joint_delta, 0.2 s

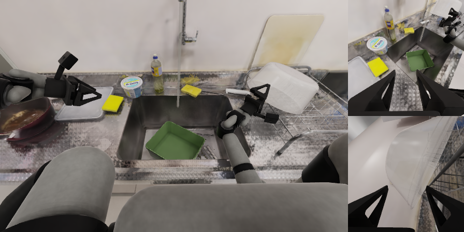R joints 9 2 -8 -102 83 -59 -14, 557 -338 416, 57 -75 35, 21 -28 -94, 88. L joints 19 60 56 -130 41 53 -71, 470 332 495, 53 -62 -57, -73 -68 6, 49. Torso joints 680. Base. Camera 63 56 795, 69 0 -72, -1 -100 -1

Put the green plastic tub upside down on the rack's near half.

R504495502499497503503502 L500500500500500500500501 B500500500
